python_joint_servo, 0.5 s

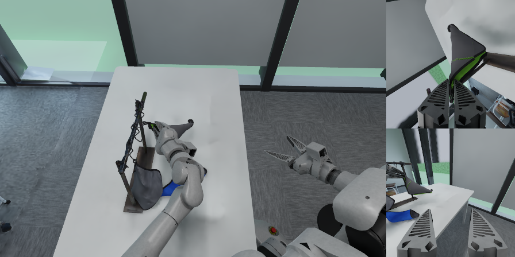R joints -129 4 8 -164 5 -18 6, 337 -264 217, 93 -1 -37, -1 -100 0, 119. L joints -1 59 78 -130 68 42 -50, 672 109 274, 92 -15 -36, -21 59 -78, 12. Camera 53 363 1107, 50 -35 -79, -57 -82 0
right.servo_j([-2.243, 0.067, 0.148, -2.866, 0.091, -0.306, 0.100])
right.gripper.move(0.119)
left.servo_j([-0.015, 1.024, 1.359, -2.266, 1.189, 0.726, -0.872])
left.gripper.move(0.012)

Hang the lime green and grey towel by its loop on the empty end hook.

left.servo_j([0.015, 1.039, 1.361, -2.230, 1.168, 0.720, -0.801])
left.gripper.move(0.000)
